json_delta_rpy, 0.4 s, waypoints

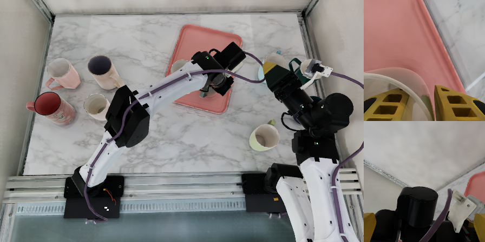R 283 -233 289, 85 53 2, 31 -48 -82, 92. L 351 -143 83, 31 -30 -90, -70 -72 0, 18. Camera -34 7 810, 32 -1 -95, -2 -100 0

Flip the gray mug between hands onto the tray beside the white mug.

{"right": {"position": {"x": -0.1, "y": 0.0, "z": 0.1}, "rotation": {"roll": 0.1, "pitch": 0.0, "yaw": -0.1}, "grip": 1.00}, "left": {"position": {"x": -0.4, "y": -0.2, "z": 2.8}, "rotation": {"roll": -0.4, "pitch": 0.1, "yaw": 0.0}, "grip": 0.41}}
